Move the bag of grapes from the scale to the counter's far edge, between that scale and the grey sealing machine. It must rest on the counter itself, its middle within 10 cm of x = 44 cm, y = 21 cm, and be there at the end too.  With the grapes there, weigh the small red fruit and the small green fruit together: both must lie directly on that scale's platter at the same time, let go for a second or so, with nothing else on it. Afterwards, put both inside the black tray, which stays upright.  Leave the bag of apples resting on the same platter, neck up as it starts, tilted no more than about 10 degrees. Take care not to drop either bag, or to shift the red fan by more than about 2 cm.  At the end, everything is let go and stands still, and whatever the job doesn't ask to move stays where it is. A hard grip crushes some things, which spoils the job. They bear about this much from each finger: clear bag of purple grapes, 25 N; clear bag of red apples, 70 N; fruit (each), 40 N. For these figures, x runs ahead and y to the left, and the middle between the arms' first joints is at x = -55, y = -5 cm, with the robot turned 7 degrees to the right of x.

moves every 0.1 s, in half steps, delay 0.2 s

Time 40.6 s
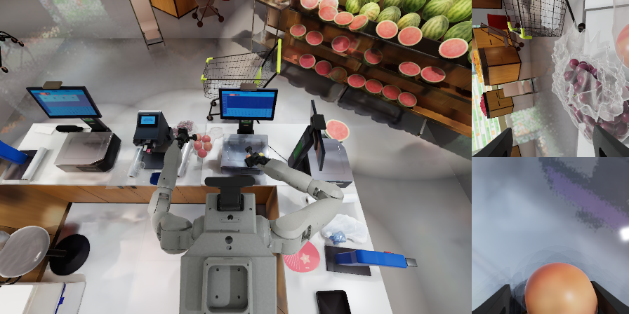C560 R517831428462575554582499558056e621768333 L400818483509546588498589454059e388799326

R501500502500500500486
R504500502500502500486
R504500502500500500486
R500500500500500500493
R502500503500500500493
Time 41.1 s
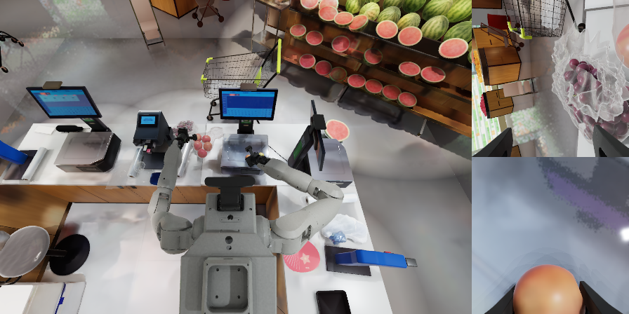C560 R517830429462575554582500558043e621768333 L400818483509546588498589454059e388799326

R500500500500500500493
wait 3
R510470486
R521440477
R541440467499502498490
R561456468
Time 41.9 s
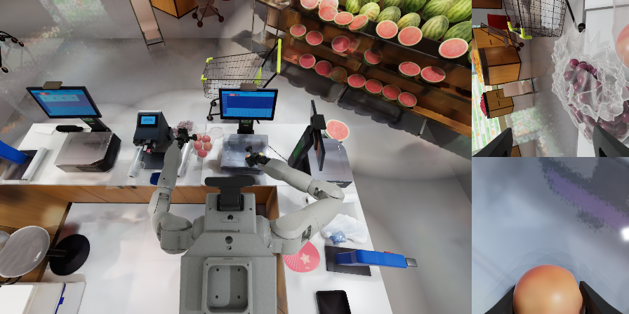C560 R517828427461575553582501558043e622767332 L400818483509546588498589454059e388799326

R562478460496504498490
R564494455493504497490
R562504453495504496490
R565506454495504496490
R565508454495504496490
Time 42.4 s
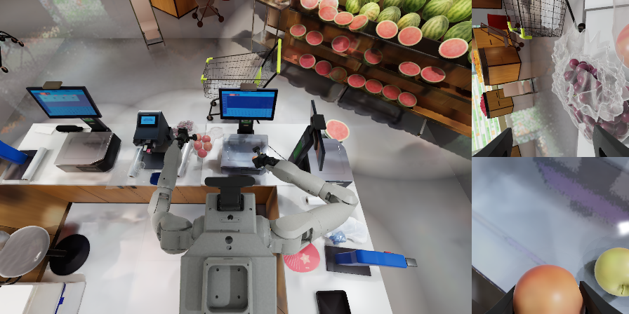C560 R530819419464576554583500556043e633758323 L400818483509546588498589454059e388799326

R565506454495504496490
R562506453493504497490
R560506450493506497490
R561508447495506496490
R557508445494504494490
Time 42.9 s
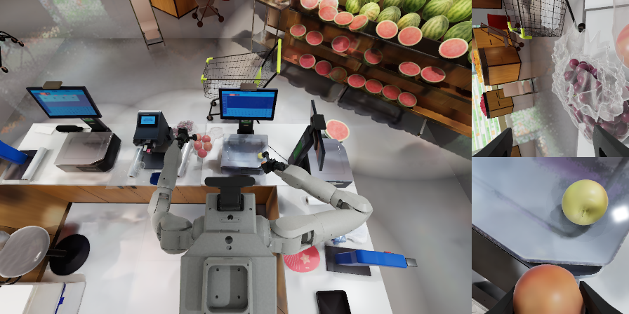C560 R545819408468579552585500553043e641750311 L400818483509546588498589454059e388799326

R558510442492506495490
R554508439492506495490
R551508439492506495490
R548508438492506495490
R546510435491506494490
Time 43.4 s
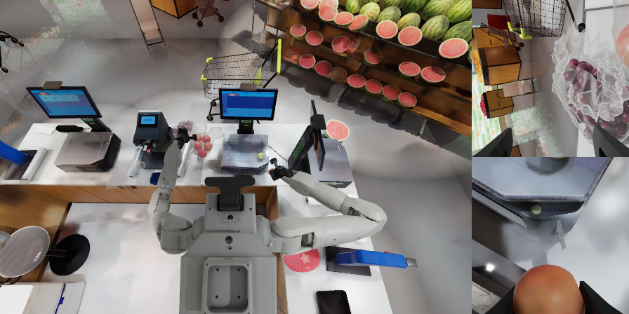C560 R558821395473583549587499549043e647740298 L400818483509546588498589454059e388799326

R543510434491506494490
R542510433491506494490
R541510431491508494490
R539510430491508494490
R536510430491506494490
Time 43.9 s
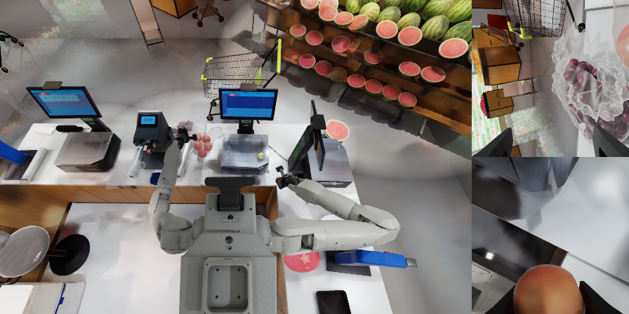C560 R568823380479587544589499545043e650730287 L400818483509546588498589454059e388799326

R535508428491506494490
R533508429493508493490
R532510427491508494490
R529510427490506495490
R529510430490506492490
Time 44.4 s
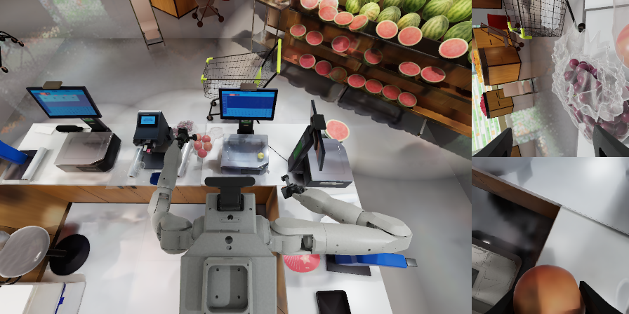C560 R577825363487591539592496539043e652720277 L400818483509546588498589454059e388799326

R529510430492508491490e498452482
R526510426491508494490e498448485
R530512417488508493490e496446483
R534518400485508491490e493444478
R533516407486508493490
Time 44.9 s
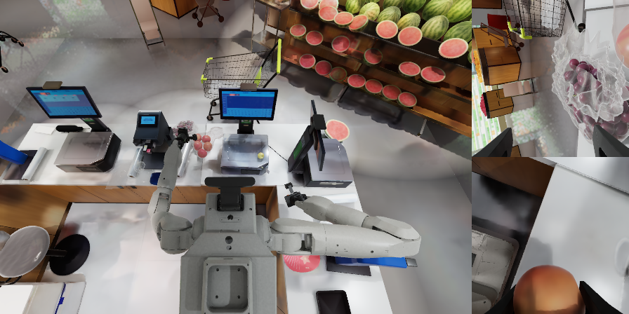C560 R583827349494594535594494535043e651711272 L400818483509546588498589454059e388799326

R528510425491508494490
R529508430490506492490
R529508427490506492490
R527508428490506492490
R526508426490506492490
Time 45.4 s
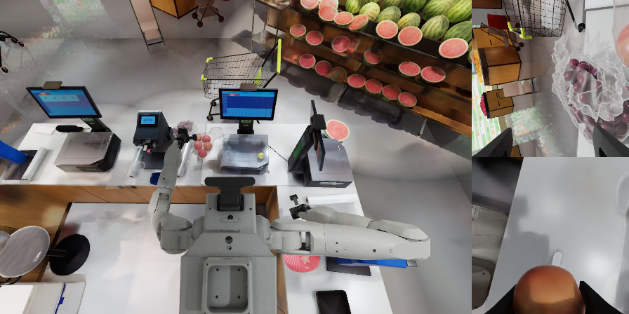C560 R591830329502597525595491529043e650701267 L400818483509546588498589454059e388799326

R526508429491506494490
R526508429491506494490
R527506428491506494490
R527506428491506494490e492466510
R527506428491508494490e493466514
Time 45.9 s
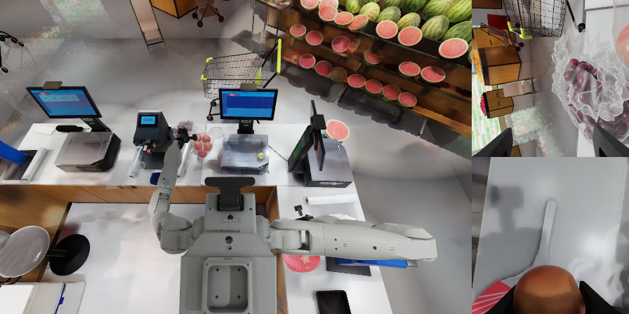C560 R597832311509598518596487524043e648693265 L400818483509546588498589454059e388799326

R528508421490506495490
R527508419488506496490
R528506425491506496490
R529506430492506495490e496476524
R531506426491506496490e497478533
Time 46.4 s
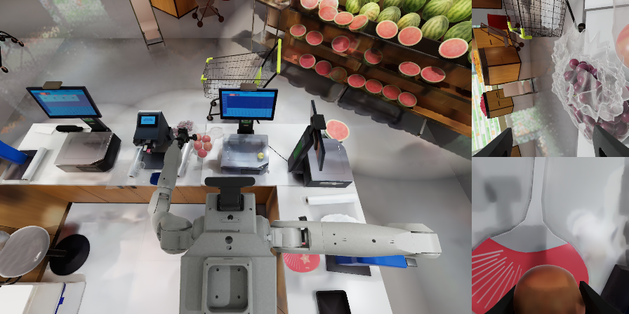C560 R603834294513599510597485520043e647687266 L400818483509546588498589454059e388799326

R528506418489506498490
R533506410488506496490
R530504417491506496490e499488532
R527504431492506498490e501494539
R527506419490506499490e501496539
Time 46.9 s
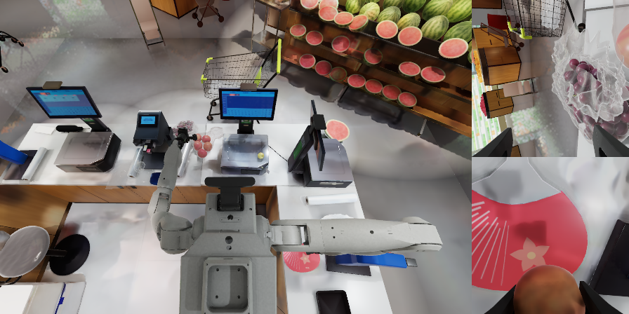C560 R609835276516599503598484515043e646683270 L400818483509546588498589454059e388799326

R531506404488506500490
R529504408488506500490
R524504426493506500490
R520506435494504502490e505516537
R520506428492504503490e507522545
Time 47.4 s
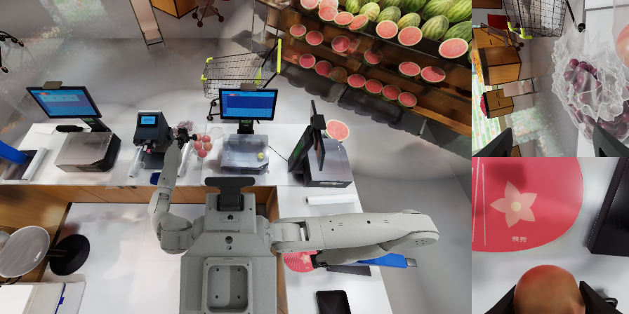C560 R616836258516599496598484511043e646682276 L400818483509546588498589454059e388799326

R522504412490506504490e508524542
R528504395488508503490e508528535
R528502392487508501490
R526502400489506502490
R522504415492506503490e509534518
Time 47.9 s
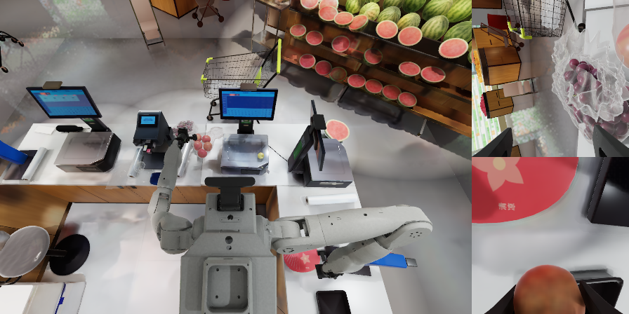C560 R621837243514599492599487507043e647686282 L400818483509546588498589454059e388799326

R520504428492506503490e508536521
R521504418490506504490e509540518
R526500400488506503490
R525498398488506503490
R521502418492506503490
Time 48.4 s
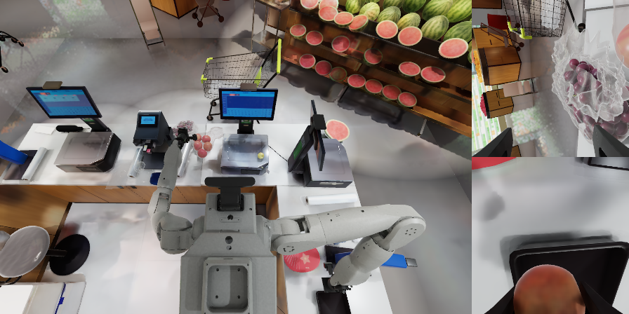C560 R627839226511598486599490503043e649693284 L400818483509546588498589454059e388799326

R520506428494506502490e509542499
R519504429494506502490e507544500
R512498440494504502490e505534504
R515494434491504501490
R510494437491504501490
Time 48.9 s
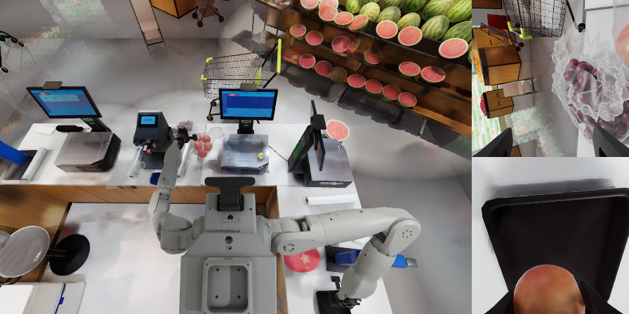C560 R632840211508598482600491499043e650700283 L400818483509546588498589454059e388799326

R510500453494504502490
R506502465
R506500472
R505498475
R503498475496502500490
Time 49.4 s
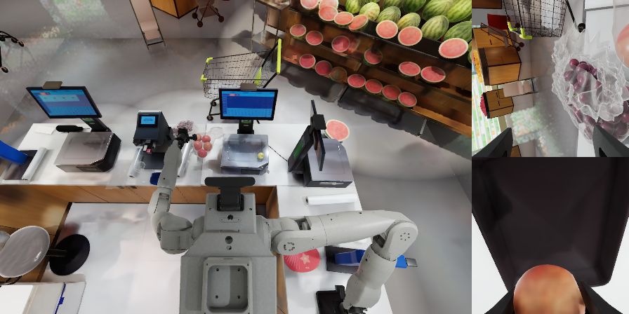C560 R634840200506597477600493497043e651705281 L400818483509546588498589454059e388799326

R503498479
R504498481
R504498476
R503498479497502502490
R500498486
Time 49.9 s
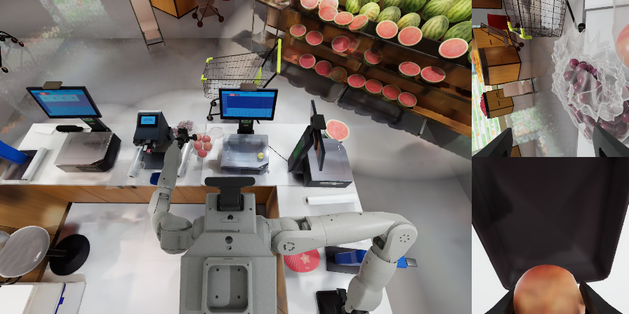C560 R636840196506597476600493496043e651706280 L400818483509546588498589454059e388799326

R500496493
R501496494
R501496494
R500498496
hold
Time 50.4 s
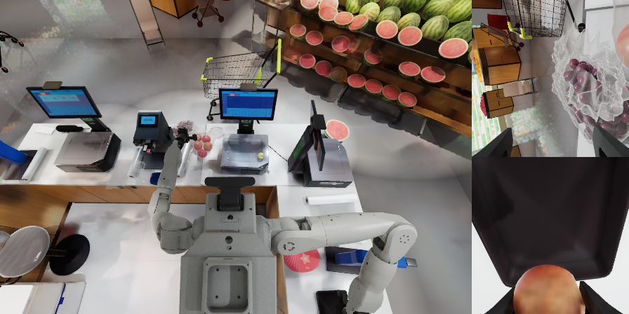C560 R636840194505597476600494495043e651707279 L400818483509546588498589454059e388799326

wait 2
R503526486
R505554475
R501556476
R494562483
R496570486
R506574484
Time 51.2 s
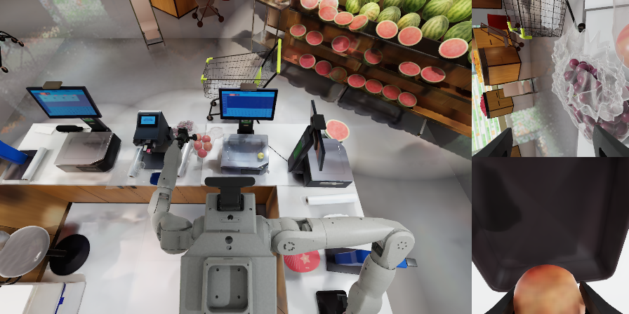C560 R637847188505596474600493495043e651714273 L400818483509546588498589454059e388799326

R498566489
R494558494
R496546500
R498536504
R497522507
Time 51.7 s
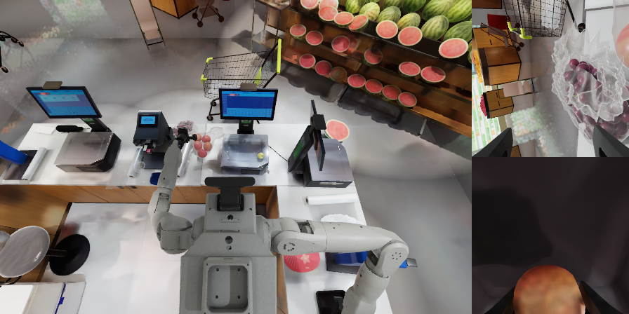C560 R638861184505596474600493495043e651724266 L400818483509546588498589454059e388799326

R499514506
R499508506502500499526
R500504504502500499526
R498474511502500499518
R495446518
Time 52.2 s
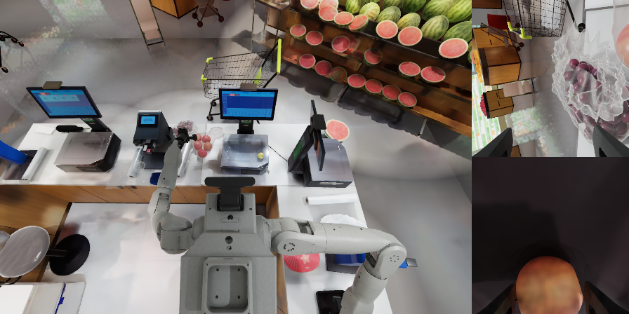C560 R637865184505597474600494495057e650726264 L400818483509546588498589454059e388799326

R499434520
R510430522
R503432531
R498450530
R494460539504496500500
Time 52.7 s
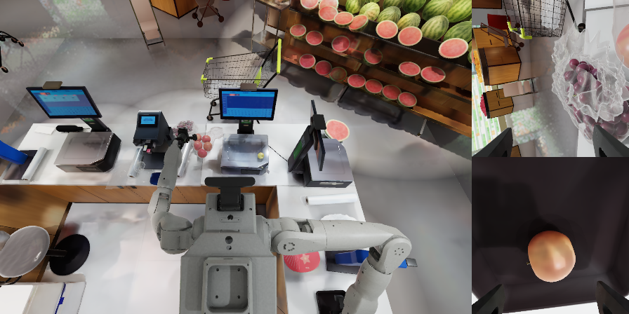C560 R636853188505597474600493495067e651718270 L400818483509546588498589454059e388799326

R490460551504494500500
R479456561506496501500
R486468568505496497500
R486482575507494496500
R478490581509494499500
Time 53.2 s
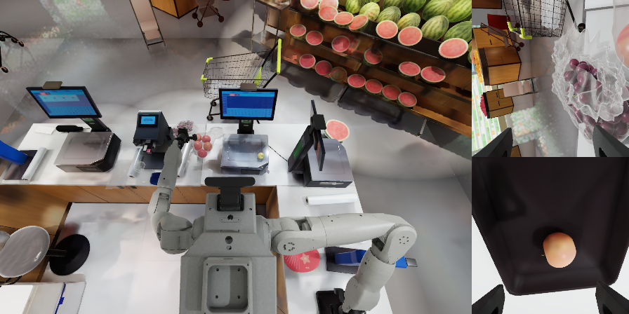C560 R633842198507597477600493497067e651707279 L400818483509546588498589454059e388799326

R476494582509494499500
R481494578506494498500
R480496579506494498500
R478496581508494497500
R477496579508494497500
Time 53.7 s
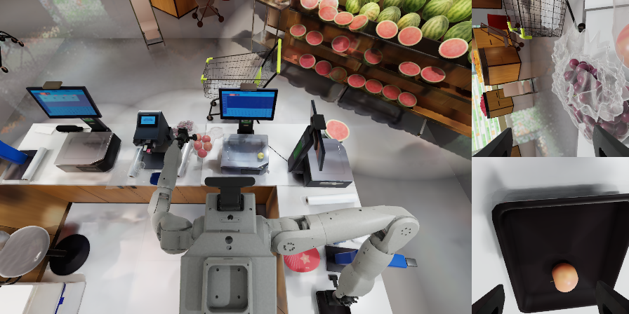C560 R628839215510598482600490501067e650699285 L400818483509546588498589454059e388799326

R477496579508494497500
R478496581509494499500
R478496581507494500500
R479494578506494498500
R480494579508494497500
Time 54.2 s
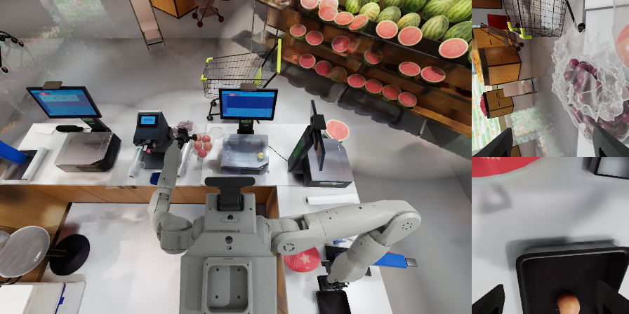C560 R623838233512598488599488506067e649694290 L400818483509546588498589454059e388799326

R479494578508494497500
R477496576508494497500
R476494577508494497500
R476494577509494499500
R477492576507494500500
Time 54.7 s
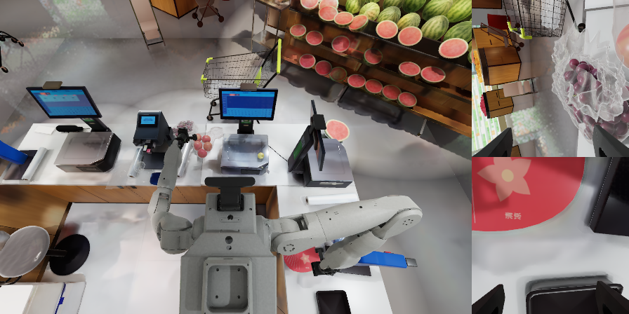C560 R617838251515599494598485510067e647689292 L400818483509546588498589454059e388799326

R480492577507494500500
R477492579509494499500
R476492577509494499500
R475492576508494502500
R477490576508494502500
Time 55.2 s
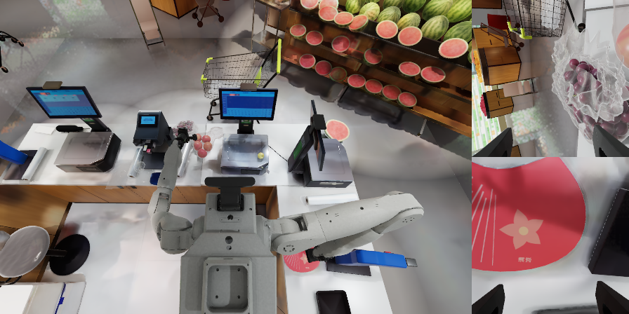C560 R612836269516599500598484514067e646686294 L400818483509546588498589454059e388799326

R477490576510494501500
R475490576510494501500
R474490574508494502500
R475490576508494502500e497494507
R475490576509492504500
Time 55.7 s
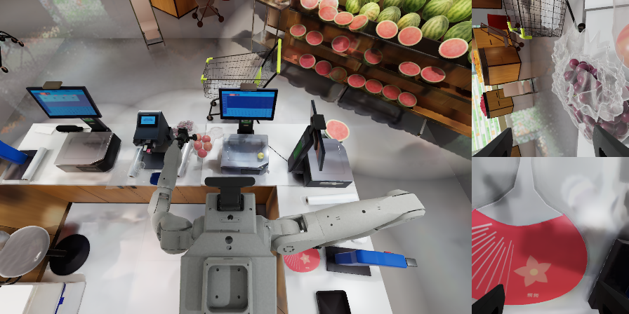C560 R606835287514599507597485518067e645684294 L400818483509546588498589454059e388799326

R474490571508492505500
R477488567508494505500
R474488574510494505500 L511498495496498493500
R473488577510492505500 L521494492491496487500
R473488572509494506500 L529492489490498485500
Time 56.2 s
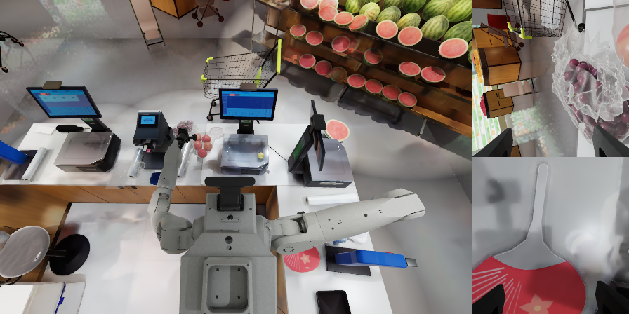C560 R600833305511598515596486522067e645684295 L400818483509547588499588453059e389799326

R470488572509494506500 L544488486486498478500
R470490572512494507500 L551486484482494471500
R469490574512492507500 L557486485480494468500
R473490572510492508500 L562490486480496468500
R474490574510494508500 L558494491480494468500
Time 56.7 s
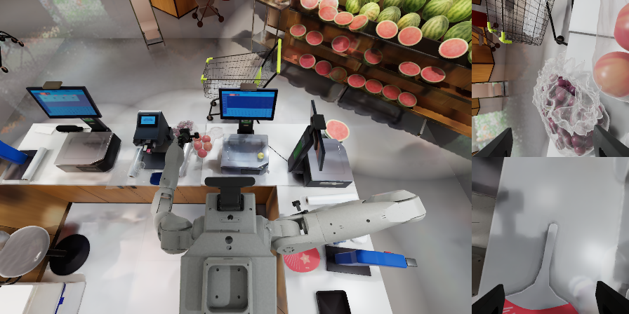C560 R593830322505597523596489527067e646685294 L408817479515557581517579441059e392800327

R475490573509494506500 L559492496480494468500
R473490572510494508500 L557490499481494470500
R473488572512494507500 L556494502481494470500
R474488571510494505500 L554504503480494468500
R471488573510494508500 L554510503478494466500
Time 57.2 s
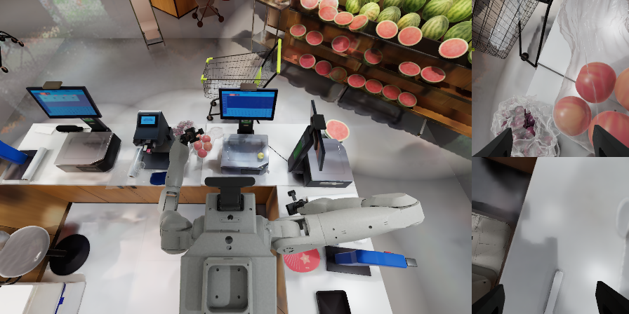C560 R586828339497595530594492532067e648691293 L422816476529565570540558429059e401802331

R473490572510494508500 L555512508478494469500
R474490574510494508500 L554512510478494469500
R473490572510494508500 L545508511484494475500
R471490573512494507500 L533504510488496481500
R471490570512494507500 L526508507490498485500
